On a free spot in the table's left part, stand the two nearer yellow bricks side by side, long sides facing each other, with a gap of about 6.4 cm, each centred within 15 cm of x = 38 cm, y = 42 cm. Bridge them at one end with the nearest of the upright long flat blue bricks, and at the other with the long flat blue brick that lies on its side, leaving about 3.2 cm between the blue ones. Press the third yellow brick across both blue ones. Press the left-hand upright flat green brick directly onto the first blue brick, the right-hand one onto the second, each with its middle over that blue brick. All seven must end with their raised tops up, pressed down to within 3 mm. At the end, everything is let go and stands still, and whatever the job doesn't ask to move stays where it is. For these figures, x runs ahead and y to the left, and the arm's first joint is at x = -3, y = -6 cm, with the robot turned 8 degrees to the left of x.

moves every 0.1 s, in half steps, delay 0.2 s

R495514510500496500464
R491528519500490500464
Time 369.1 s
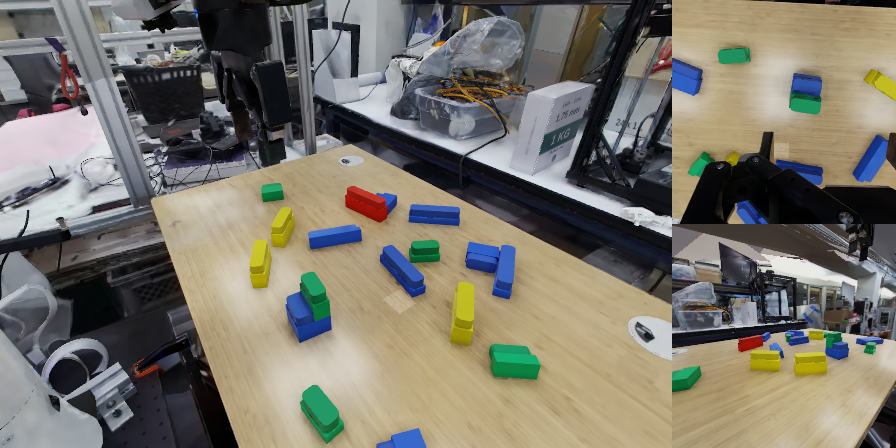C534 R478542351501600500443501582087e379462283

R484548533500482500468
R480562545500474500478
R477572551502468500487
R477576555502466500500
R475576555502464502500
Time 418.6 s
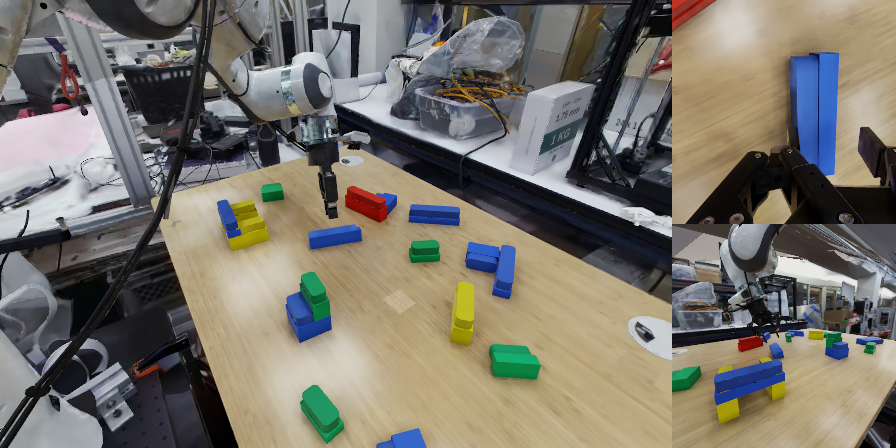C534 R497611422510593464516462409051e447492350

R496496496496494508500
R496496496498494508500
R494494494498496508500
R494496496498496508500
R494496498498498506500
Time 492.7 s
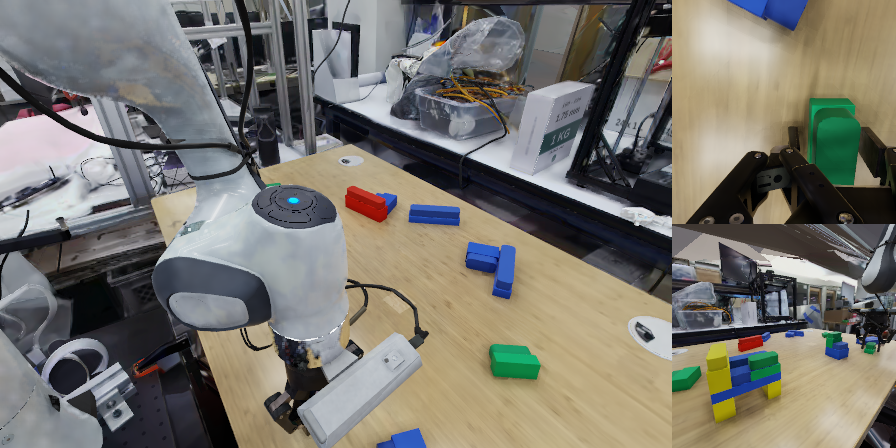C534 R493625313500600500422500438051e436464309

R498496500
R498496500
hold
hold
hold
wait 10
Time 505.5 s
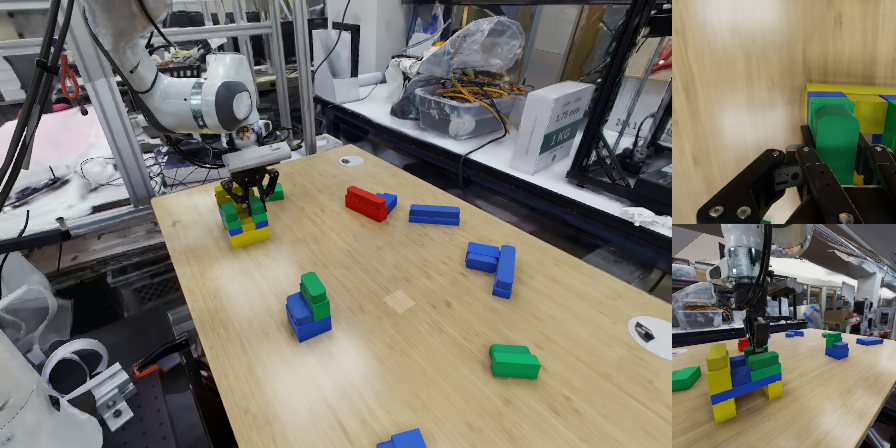C534 R450611430500600499411499454031e428473341

R507546516
R507546516
R507546516
R507546516
R507546516
R507546516
R505522512504500502520
R502500508504500502520
R502482508504500502520
R502466508504500502513
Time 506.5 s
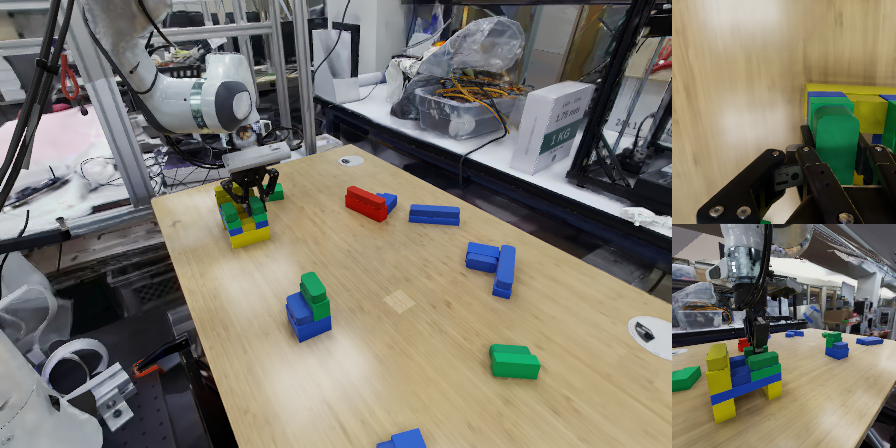C534 R450611430500600499411499454037e428473340

R502442506
R500426502
R498416500
R498412500
R498420500
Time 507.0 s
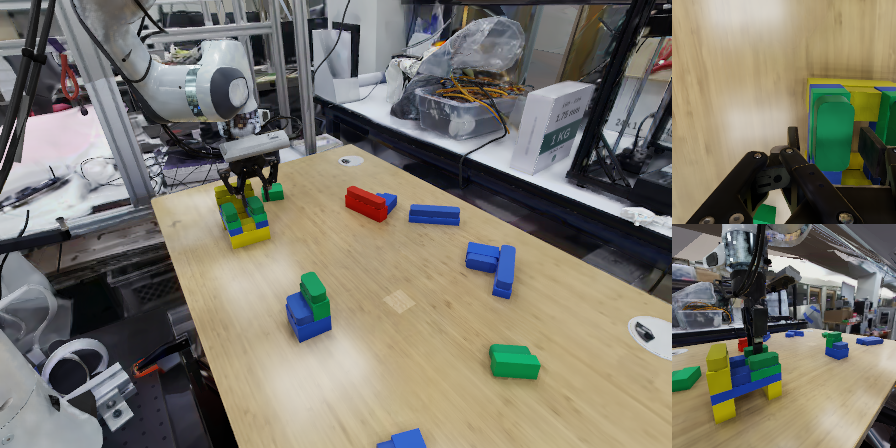C534 R450602431502600500411501455051e425470337

R498430500
R500456502502498506500
R500478504502498506500
R500494506502498506500
R498502506500498508500
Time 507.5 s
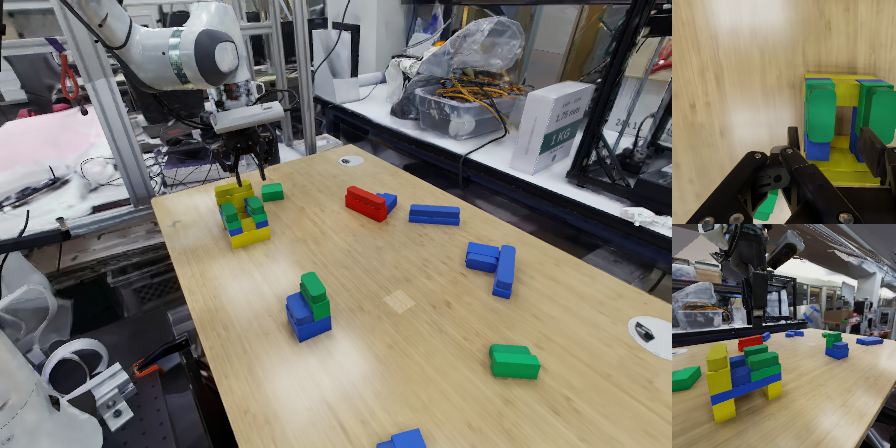C534 R450589430503600500411502455051e421466331

R498504506500498508500
R498504508502498508500
R500504508502498506500
R501504510
R501504510
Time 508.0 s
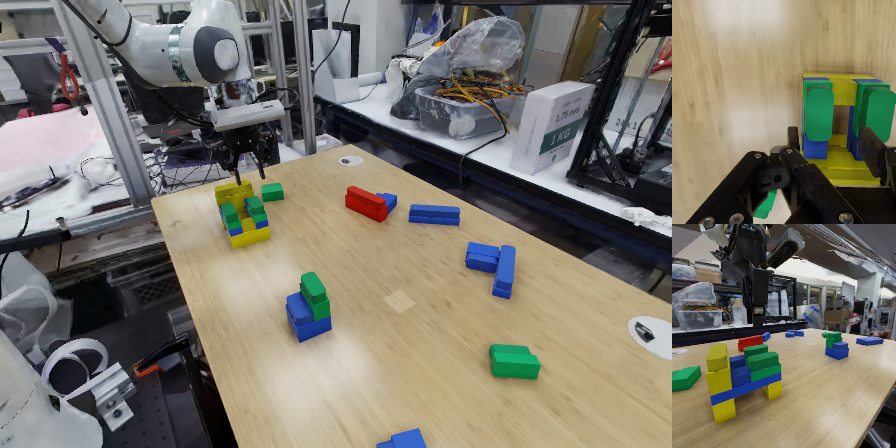C534 R450589430501600500411501455051e421465330

R499504510
R500504508
R500502506
R502502504
hold
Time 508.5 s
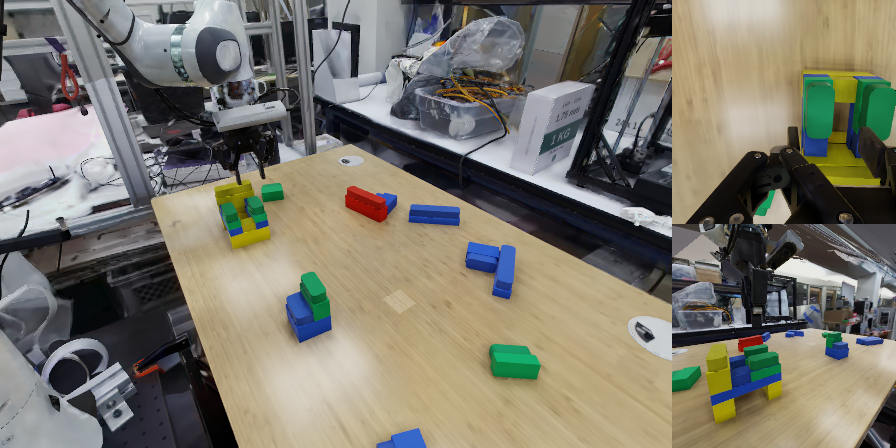C534 R450590431499600500411500454051e421466331

hold
hold
hold
hold
hold
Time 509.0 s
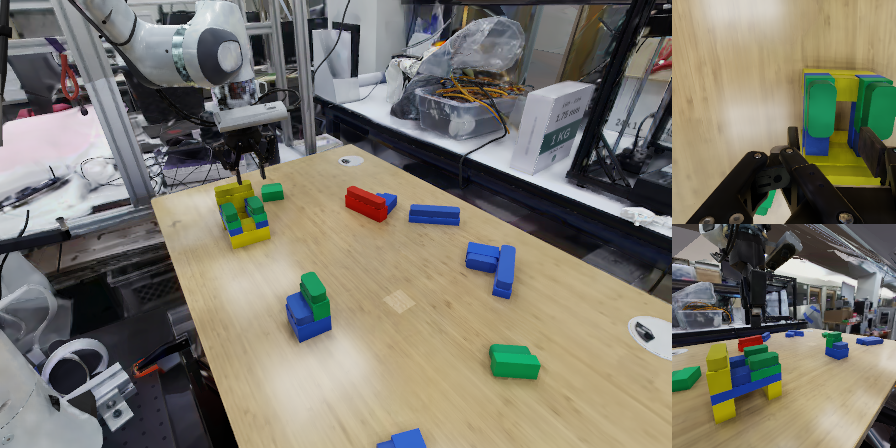C534 R450590431499600500411500454051e421466331

hold
hold
hold
hold
hold
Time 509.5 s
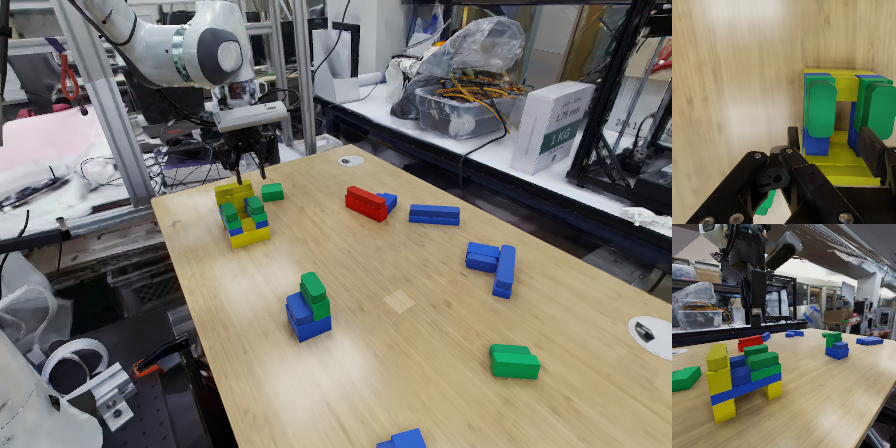C534 R450590431499600500411500454051e421466331

hold
hold
hold
hold
hold
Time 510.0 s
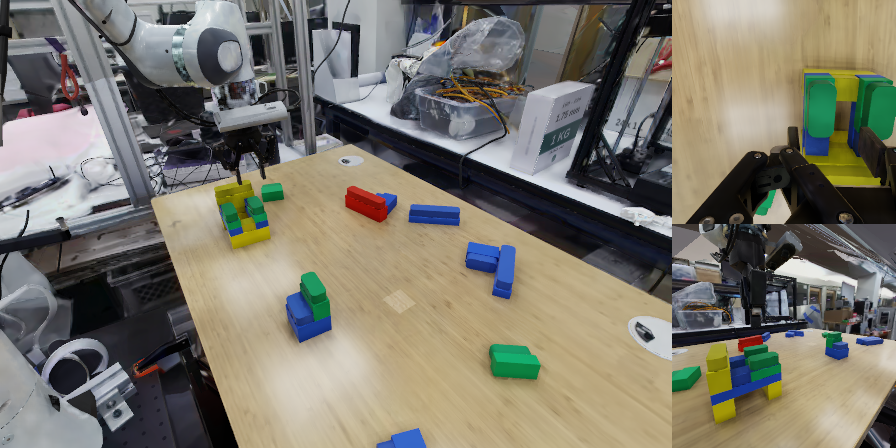C534 R450590431499600500411500454051e421466331

done
